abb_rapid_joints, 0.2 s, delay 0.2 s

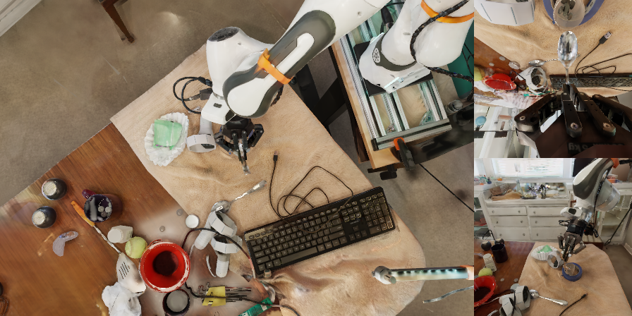R joints -21 9 28 -134 56 136 -125, 509 182 174, 5 66 -75, -100 5 -2, 10. Camera 555 292 1152, -3 -11 -99, -97 26 0
MoveAbsJ [-20.5,9.1,27.7,-134.0,56.1,135.8,-125.5], vmax, fine, tool0;
g_MoveTo 10.2;

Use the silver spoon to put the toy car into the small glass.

MoveAbsJ [-12.8,7.9,28.0,-133.8,42.8,148.8,-94.5], vmax, fine, tool0;
g_MoveTo 0.0;
